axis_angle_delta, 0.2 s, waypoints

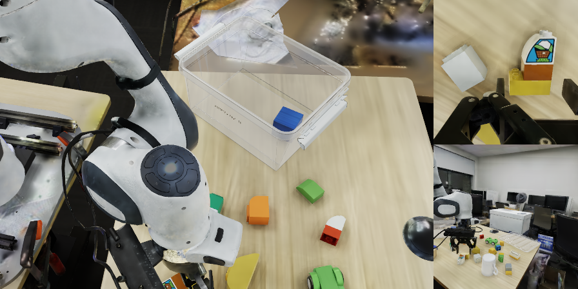R 444 -131 42, 1 0 -100, -67 74 0, 68. Camera 550 -412 817, -11 60 -79, 98 19 0

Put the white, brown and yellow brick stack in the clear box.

position: 0.1 -0.2 -2.0; rotation: -0.19 0.97 -0.12 0.3; gripper: 6.8
